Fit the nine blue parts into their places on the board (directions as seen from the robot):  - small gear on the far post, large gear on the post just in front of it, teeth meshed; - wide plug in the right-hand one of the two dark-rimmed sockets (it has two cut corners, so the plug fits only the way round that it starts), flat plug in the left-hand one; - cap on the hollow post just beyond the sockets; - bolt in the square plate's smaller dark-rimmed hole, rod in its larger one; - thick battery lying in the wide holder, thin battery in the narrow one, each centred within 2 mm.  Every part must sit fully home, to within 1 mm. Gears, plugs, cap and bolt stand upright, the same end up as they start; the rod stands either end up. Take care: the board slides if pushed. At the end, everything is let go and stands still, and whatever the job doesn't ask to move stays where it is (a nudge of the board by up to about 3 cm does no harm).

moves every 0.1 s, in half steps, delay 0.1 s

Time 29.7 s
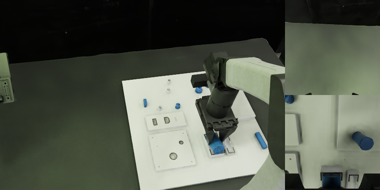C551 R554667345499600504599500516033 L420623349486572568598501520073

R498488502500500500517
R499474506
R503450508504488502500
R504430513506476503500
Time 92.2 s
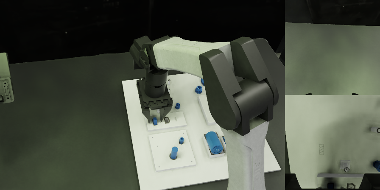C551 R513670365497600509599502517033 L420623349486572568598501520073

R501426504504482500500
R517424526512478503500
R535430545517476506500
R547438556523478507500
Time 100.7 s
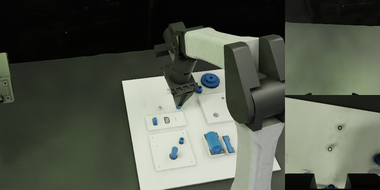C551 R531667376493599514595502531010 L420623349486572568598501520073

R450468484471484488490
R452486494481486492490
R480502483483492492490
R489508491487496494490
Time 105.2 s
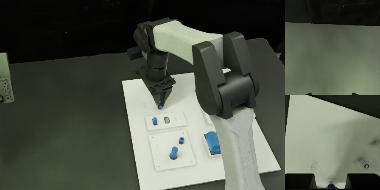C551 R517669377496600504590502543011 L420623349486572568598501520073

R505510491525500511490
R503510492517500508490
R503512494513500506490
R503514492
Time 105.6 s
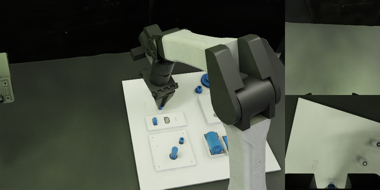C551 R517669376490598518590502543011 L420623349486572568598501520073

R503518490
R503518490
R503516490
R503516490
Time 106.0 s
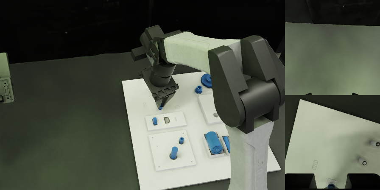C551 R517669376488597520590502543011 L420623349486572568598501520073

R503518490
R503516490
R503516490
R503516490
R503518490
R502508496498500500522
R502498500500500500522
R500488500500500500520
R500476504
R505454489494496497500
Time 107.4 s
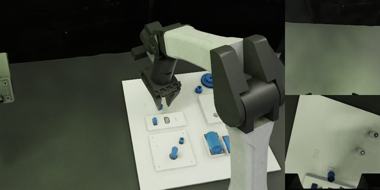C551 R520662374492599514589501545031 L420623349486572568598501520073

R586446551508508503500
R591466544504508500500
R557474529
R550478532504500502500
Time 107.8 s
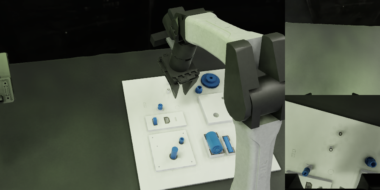C551 R533658380493599515592500539031 L420623349486572568598501520073

R558486537502502502500
R571494541498506500500
R589498545498510500500
R592500542496510500500
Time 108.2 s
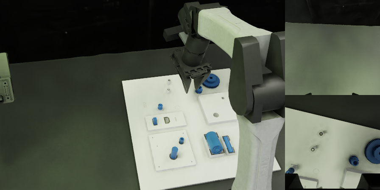C551 R544658385495599513594500535031 L420623349486572568598501520073

R586498539496508500500
R582496538496506500500
R582496536496506498500
R582496534496508498500
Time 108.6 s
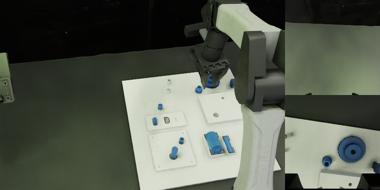C551 R556660390496599510596500529031 L420623349486572568598501520073

R582498538498508498500
R576498538500506498500
R566496536502504498500
R555494529502504500500
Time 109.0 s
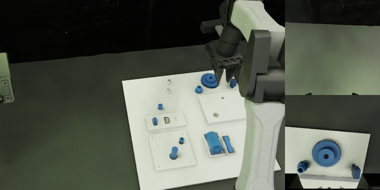C551 R569661396498600508597501523031 L420623349486572568598501520073

R537492523
R532492520504500499500
R528492520504500499500
R528494522506502499500
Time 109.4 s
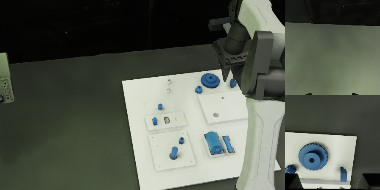C551 R573662398498600508598500522031 L420623349486572568598501520073

R529494524506502499500
R532494522506502499500
R529494524506502499500
R530492522506502499500
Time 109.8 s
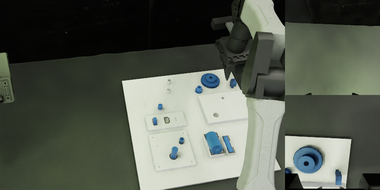C551 R576662400498600509598500521031 L420623349486572568598501520073

R526492517506502499500
R521492513
R517492510
R513492512
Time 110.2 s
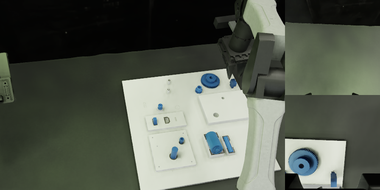C551 R578662401498599510598500520031 L420623349486572568598501520073

R513492512
R513492512
R513494510
R509496505
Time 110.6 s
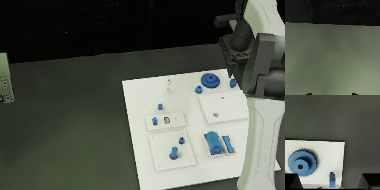C551 R578661402499599511598499520031 L420623349486572568598501520073

R504500502
R500500502
hold
hold
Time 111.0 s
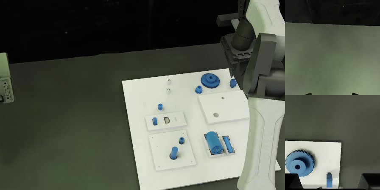C551 R580661403499599512598499519031 L420623349486572568598501520073

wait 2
R496508500498498502500
R494516499496496501500
R494524497494498501500
R495528495494498501500
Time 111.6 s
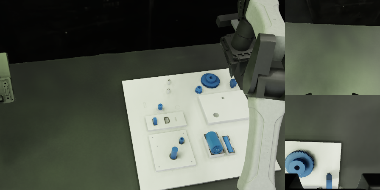C551 R580662403499599511598499520031 L420623349486572568598501520073

R497520496
R497518496496500501500
R495520495
R495522495494500501500
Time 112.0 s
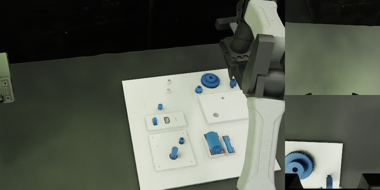C551 R580664403498600509598500520031 L420623349486572568598501520073

R495524495494500501500
R495526493494500501500
R497520496
R497514496496500501500
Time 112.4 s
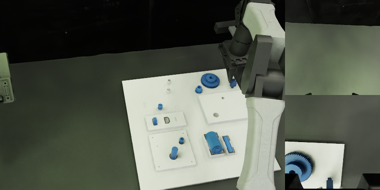C551 R579667402498600507598501520031 L420623349486572568598501520073

R497512496
R496512498
R496508498
R496502500
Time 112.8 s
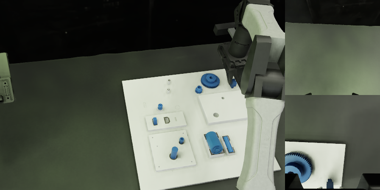C551 R579669402498600505598501520031 L420623349486572568598501520073

hold
hold
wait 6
R498500500502500500469
R498500500500500500469
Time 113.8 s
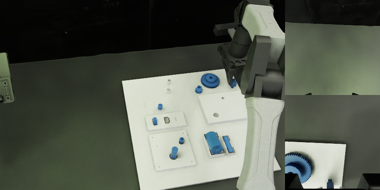C551 R579669402498600505598501520024 L420623349486572568598501520073

R498500500500500500483
R498500500500500500491
R498500500500500500491
R500500500500500500491
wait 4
R502486502504500499491
R503472506506500499491
R503450508512500498491
R504428513519500496491
R505408529527506493491
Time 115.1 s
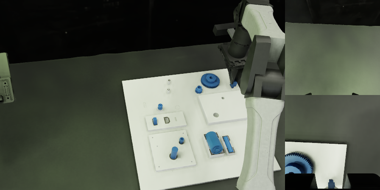C551 R579668402497600505598501520010 L420623349486572568598501520073

R507392543533512492491
R481406524530512490491
R456422497523512491491
R448442477517510490491
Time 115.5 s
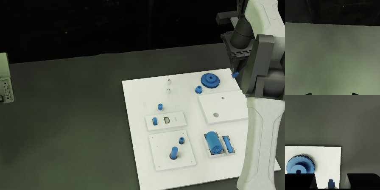C551 R576659403499599514598498517010 L420623349486572568598501520073

R442460477515510490491
R450474482518510488491
R453482476518512488491
R451482474518512486491
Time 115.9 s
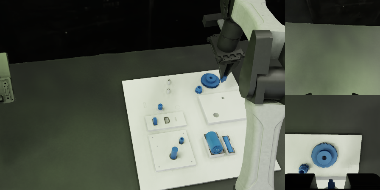C551 R566658396501599513598497517010 L420623349486572568598501520073

R446478477522514487491
R448476483524514487491
R446478483522514487491
R446482481522514489491
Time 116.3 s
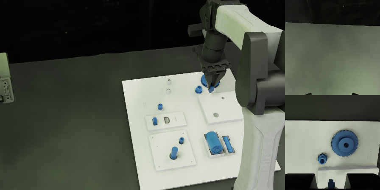C551 R555658387505599513598493516010 L420623349486572568598501520073

R450484482522514489491
R447486475520514488491
R444484477522514489491
R448484479521514491491
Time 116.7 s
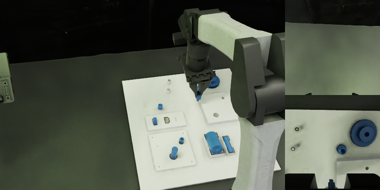C551 R544660379510598514598488514010 L420623349486572568598501520073

R444486481521512493491
R442488483523512493491
R443488485523510493491
R443492489523506495491
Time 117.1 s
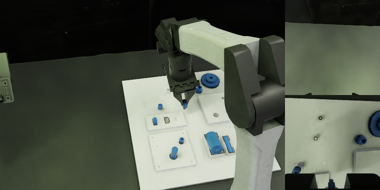C551 R532661371514598517598483514010 L420623349486572568598501520073

R450494498522504499491
R457494505522504501491
R465492508520502500491
R474490513520502500491
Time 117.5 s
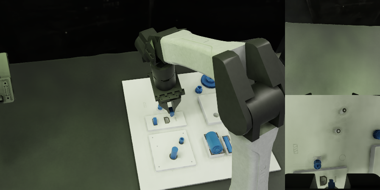C551 R524663367515597519597482516010 L420623349486572568598501520073

R487494510516504500491
R497498510514504500491
R503500508512504498491
R503500510512504498491
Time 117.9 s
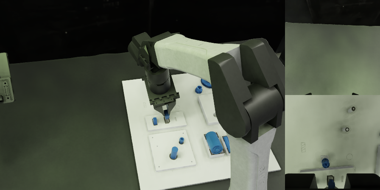C551 R521664366515597521597482516010 L420623349486572568598501520073

R501500510510504497491
R501502510510502497491
R501504510510502497491
R503502510510502497491
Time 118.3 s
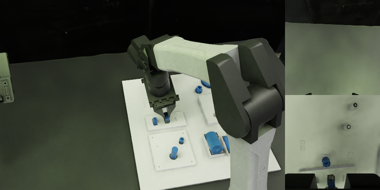C551 R521666365515597520597481516010 L420623349486572568598501520073

R502498514510504499491
R502496516512504499491
R502496516512504499491
R502494516512504499491
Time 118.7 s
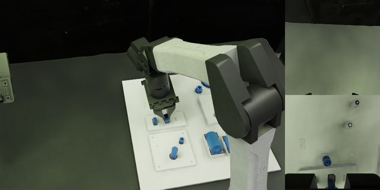C551 R522666364516597520597481517010 L420623349486572568598501520073

R502492516510502499491
R500492514508502499491
R499492510506502501491
R500492504
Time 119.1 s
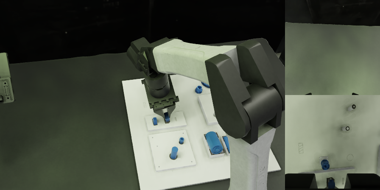C551 R522667366517596523597479515010 L420623349486572568598501520073

R500494500
R500494500
hold
hold
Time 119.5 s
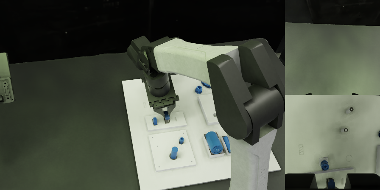C551 R522666367517595525597480514010 L420623349486572568598501520073

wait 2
R502510496498498498491
R504520497
R505524495
R505526495497498496491
R500514500498498498491
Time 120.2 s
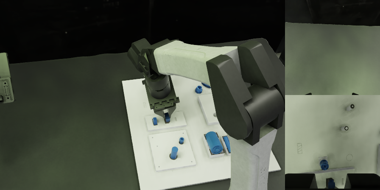C551 R522667366517596524597479514010 L420623349486572568598501520073

R500508502500498498491
R495510491498498502491
R488510480494496503491
R485512472489496505491
R482514464485496506491
R477514455480494512491
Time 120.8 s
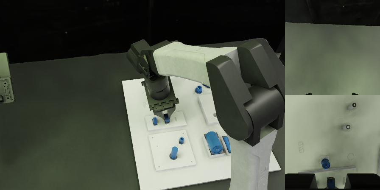C551 R522667365517596524597479515010 L420623349486572568598501520073

R474516446474492515491
R478514449467492520491
R482514449460492527491
R485514458456494533491
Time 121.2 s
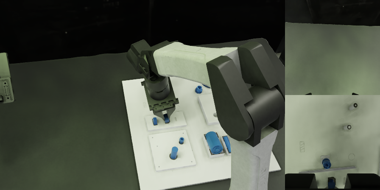C551 R521667365515596524597481516010 L420623349486572568598501520073

R489512462456494533491
R493512475465494526491
R496512485471494519491
R499516492476496513491
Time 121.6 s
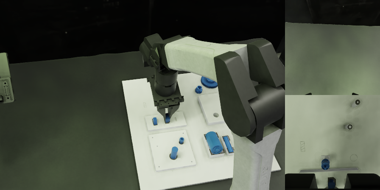C551 R522667365502599516599495515010 L420623349486572568598501520073

R500516498481498510491
R500514498483498506491
R500516502487496504491
R501516504490496503491
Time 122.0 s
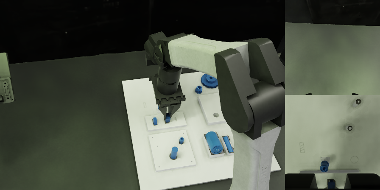C551 R522668366498599512599500515010 L420623349486572568598501520073

R502522500490496501491
R502526498490496501491
R502526496488496501491
R502526496490496501491
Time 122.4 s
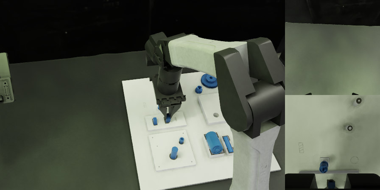C551 R522668366498599511599500515010 L420623349486572568598501520073

R502524498490496501491
R502522498490496501491
R502522498490496501491
R502522498490496501491
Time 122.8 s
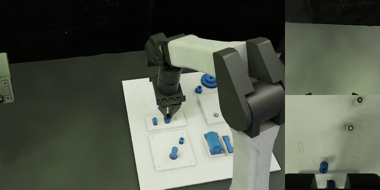C551 R522669366498599510599500515010 L420623349486572568598501520073

R502516496492498499491
R502514496494498499491
R502514496
R502514496
